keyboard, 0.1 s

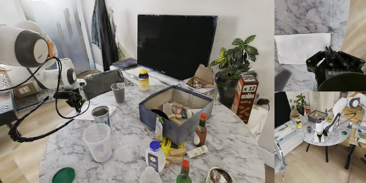R -428 589 851, 1 100 -3, -98 1 22, 9. Camera 604, -4 49 87, 100 8 0

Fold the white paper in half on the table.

> d2 r10 s1 j1 x8
